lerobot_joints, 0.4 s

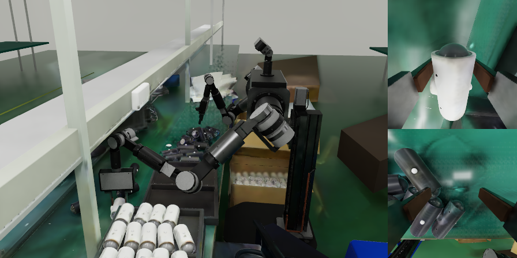R joints 133 -64 -87 -114 36 143 16, 398 -479 90, 20 1 -98, -4 -100 -2, 74. L joints -136 -70 119 -75 -36 110 56, 625 548 38, -1 0 -100, -98 -22 1, 52. Camera 125 1768 854, 13 -93 -34, -99 -14 0
{"right_j1.pos": 132.7, "right_j2.pos": -63.8, "right_j3.pos": -86.5, "right_j4.pos": -114.0, "right_j5.pos": 36.4, "right_j6.pos": 143.4, "right_j7.pos": 15.7, "right_grip.pos": 100, "left_j1.pos": -136.2, "left_j2.pos": -69.5, "left_j3.pos": 118.6, "left_j4.pos": -75.3, "left_j5.pos": -36.2, "left_j6.pos": 110.1, "left_j7.pos": 56.0, "left_grip.pos": 70}

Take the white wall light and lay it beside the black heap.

{"right_j1.pos": 132.7, "right_j2.pos": -63.8, "right_j3.pos": -86.5, "right_j4.pos": -114.0, "right_j5.pos": 36.4, "right_j6.pos": 143.4, "right_j7.pos": 15.7, "right_grip.pos": 100, "left_j1.pos": -139.7, "left_j2.pos": -69.5, "left_j3.pos": 117.9, "left_j4.pos": -76.6, "left_j5.pos": -37.6, "left_j6.pos": 114.4, "left_j7.pos": 55.2, "left_grip.pos": 47}
